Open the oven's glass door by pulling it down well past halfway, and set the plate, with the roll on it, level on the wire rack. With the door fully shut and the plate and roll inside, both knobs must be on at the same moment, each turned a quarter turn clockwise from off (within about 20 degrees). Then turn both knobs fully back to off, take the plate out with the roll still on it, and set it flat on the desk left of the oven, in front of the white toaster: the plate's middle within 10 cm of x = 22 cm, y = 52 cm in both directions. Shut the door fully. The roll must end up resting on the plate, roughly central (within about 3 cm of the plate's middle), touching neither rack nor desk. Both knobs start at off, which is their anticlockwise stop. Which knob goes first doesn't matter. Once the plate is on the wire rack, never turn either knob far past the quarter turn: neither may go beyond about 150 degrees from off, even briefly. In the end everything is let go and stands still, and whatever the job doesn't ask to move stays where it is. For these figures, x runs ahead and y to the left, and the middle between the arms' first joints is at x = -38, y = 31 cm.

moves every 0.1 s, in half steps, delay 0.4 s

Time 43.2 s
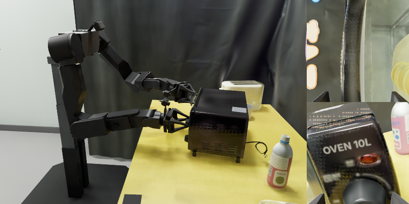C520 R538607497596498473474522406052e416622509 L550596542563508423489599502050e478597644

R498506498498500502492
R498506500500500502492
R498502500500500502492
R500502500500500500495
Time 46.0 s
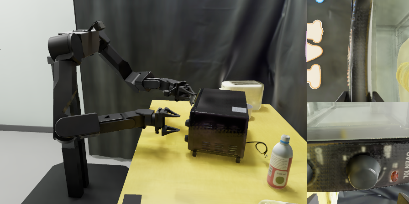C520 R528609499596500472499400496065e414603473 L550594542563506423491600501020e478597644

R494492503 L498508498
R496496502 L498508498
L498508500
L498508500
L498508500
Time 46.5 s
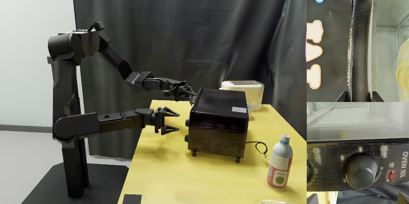C520 R528609499596500472499400497065e414603473 L550594542563506423491600501020e478597644

L498508500
L498508500
L498508498
R487502489500496502500 L480510504500500496490
R474502480502492504500 L465514510499500490490
R450508459507484507500 L441520514496502482490
R436504446509478509500 L424526520494502479490
R436504440505482512500 L416538522494502480490
R445500451505484510500 L416546520494504482490
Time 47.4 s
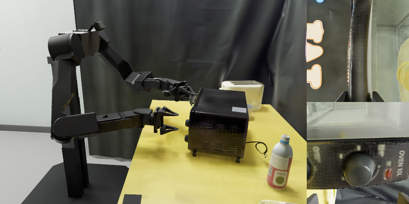C520 R526609499597500475499400498065e411601471 L549594542564505423494600501020e477598645

R465496473504488504500 L422556520497504492490
R480500480502496504500 L428564519500502500490
R495498492 L432574519
L434584519503502506490
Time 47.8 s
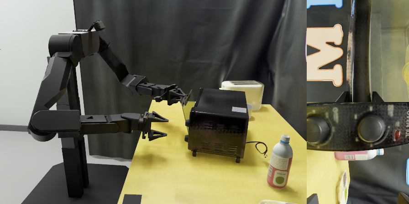C520 R514611489599508490507401493065e399591460 L538597545564490423512599497020e469604650

L436572519505502510514
L435556517505502514508
L451538513506502518539
L475504509502502518532
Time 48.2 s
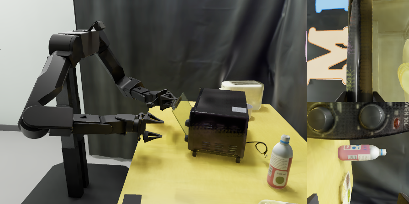C520 R510611486599510494510401493065e395585457 L528603548563483424518598494021e461609653

L490500501502502524520
L498512500505500530500
R508500519500502504495 L502520500505500532500
R514498539501502508495 L508522499503500534500
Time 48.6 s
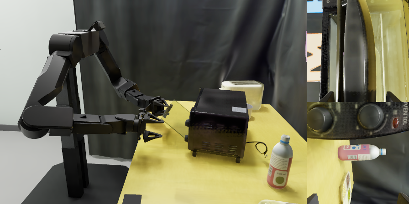C520 R510611486599510494510401492065e395585457 L519616551564495423507600499050e455612657

R532482581501504512492 L510524499505498532500
R544478616502506516492 L510526497505498530500
R553468643508502515492 L499516494502498524500
R556470641506504518492 L492510497502498518500
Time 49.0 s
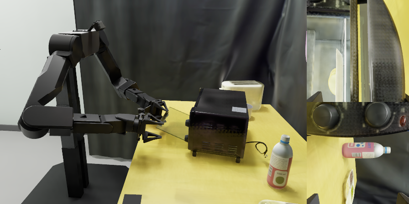C520 R510612487599514492514401493062e397586457 L517626551561518423480598507061e455612658

R573472631504502518492 L471498511497500510500
R585478626506502520492 L454490525
R600488601504504520492 L453484553494500499488
R611506585504504522492 L461492576496500500488
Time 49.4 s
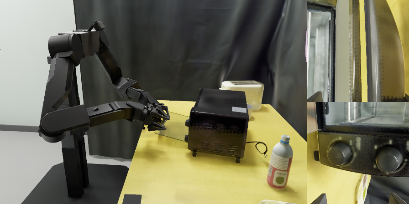C520 R517612505593531483530405493049e411595465 L517633552556536425460591513062e456611658

R605512562502506522492 L496492605498496500494
R592514555502506522492 L518486621
R562512534499504514492 L517480635490482503500
R541510524501502508495 L504474640483468508500
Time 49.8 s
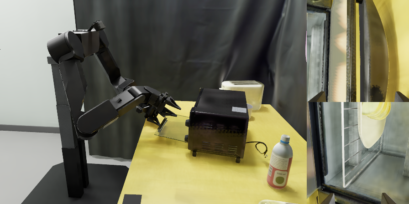C520 R532609527587545482544411490036e436603482 L511633558555536425458590513053e452611664

R517510510 L475472627475460513500
R511504505 L466464620471454513500
R509496511 L465456616469454511500
R507496511 L468454618471454511500
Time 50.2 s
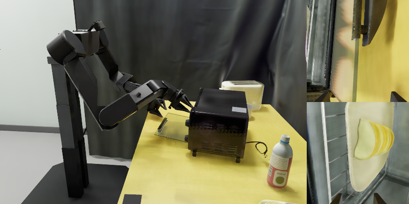C520 R547610536581555480553416487024e453601495 L515631582561533428455589504049e443606680

R507496511 L470454620471454511500
R505496508 L468452620471454509500
R504498504 L468456620473454511500
L468456618473454511500
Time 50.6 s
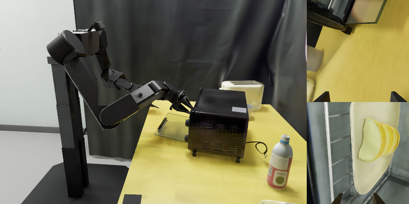C520 R548611536580556479555417487023e453601495 L511626607579528446450581469049e422603691

L471452613475454509500
L471452609473456509500
L475456589479464506500
L479462570484472506500
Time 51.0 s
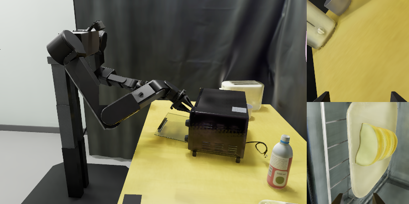C520 R549611537580556479555417487023e454600496 L506620632592528471460566436049e404599697

L486474540488484503500
L490478523496492498500
L493486507
L492490501
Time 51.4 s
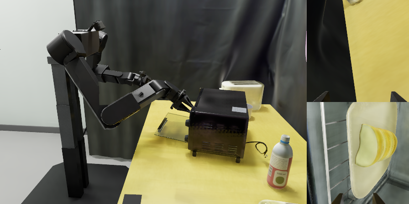C520 R549611537580556480555417487023e455600496 L501614654594533495477550416049e392594699

L494490499
L494492499
L494492499
L494492499
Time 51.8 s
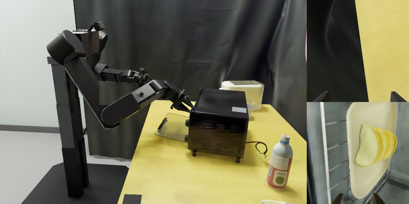C520 R549611537580556480555417487023e455600496 L501612658594534499482547414049e390593699

L496492498
L498496498
hold
hold
hold
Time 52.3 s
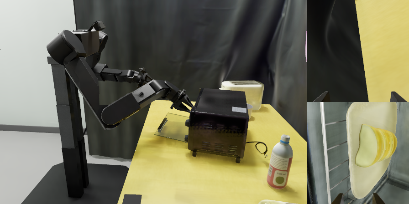C520 R549611537580556480555417487023e455600496 L500612658594534499482547413049e389593699

R512512495500496500500
R521524490
R528534477496498500500
R531538471494496501500
R527530467494500503500
R521520464494504501500
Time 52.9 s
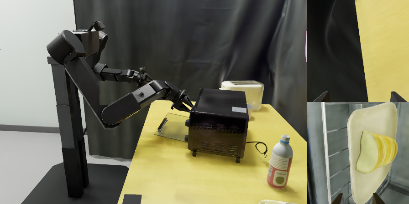C520 R550612539581557483555418487023e455600496 L500611658594534499482547413049e389593699

R520514474494504499500
R516516478494502501500
R518516480
R518512480
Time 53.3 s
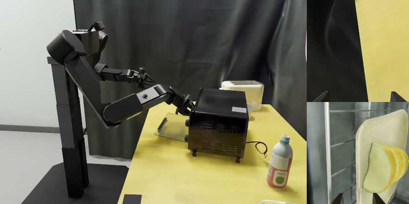C520 R555618538581557486556418488023e457598496 L500611658594534499482547413049e389593699

R516514482
R511516485
R505516489
R499516490
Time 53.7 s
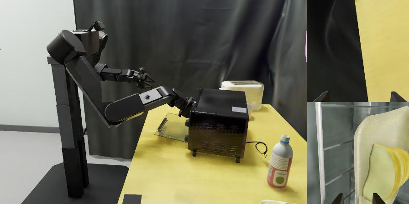C520 R559620536581557486556418489023e459596496 L500611658594534499482547413049e389593699

R497516492
R497516490
R497516490
R495514492
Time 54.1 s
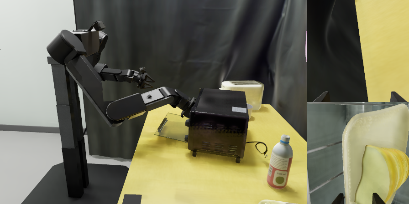C520 R562620535582556485555417489023e460595496 L500611658594534499482547413049e389593699

R495514492498502502477
R497512494498502502477
R498502498500502500491
hold
hold
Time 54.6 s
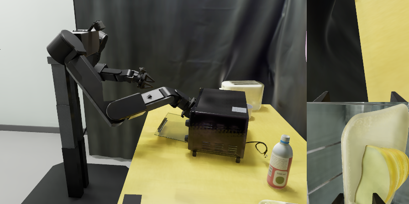C520 R562620534581556484555417489016e460595496 L500611658594534499482547413049e389593699

hold
R498500502
R498500502
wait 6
R494486503
R490472503
R459472516502496498497
R434474525
R411480531504496496497
